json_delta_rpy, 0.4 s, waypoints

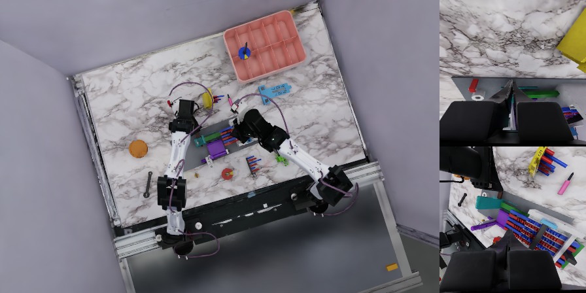R 335 -33 133, 41 62 -67, 44 -77 -45, 0. L 404 112 32, 18 -8 -98, 24 -96 13, 0. Camera 228 49 1462, 5 -1 -100, -29 -96 0

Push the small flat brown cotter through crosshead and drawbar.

{"right": {"position": {"x": 0.1, "y": 0.0, "z": 0.1}}, "left": {"position": {"x": -2.0, "y": 1.4, "z": -1.4}, "rotation": {"roll": -0.1, "pitch": 1.4, "yaw": -0.3}}}
